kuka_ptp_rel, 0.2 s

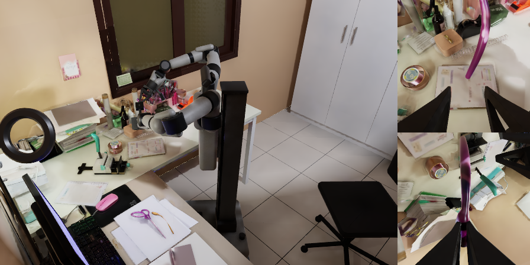R joints -100 94 -90 -122 -48 -34 -8, 404 -202 302, 58 46 -67, -5 84 53, 6. L joints -89 51 -90 -121 70 13 -17, 388 -72 230, 13 -79 -59, -99 -16 0, 41. Torso joints 530. Base. Camera 126 1309 1111, -3 -82 -56, -100 4 0

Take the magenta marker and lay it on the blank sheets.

R: GRIP(3.5)
L: PTP_REL {A1 2.11, A2 -4.91, A3 0.23, A4 2.26, A5 0.02, A6 0.00, A7 2.95}
L: GRIP(35.5)
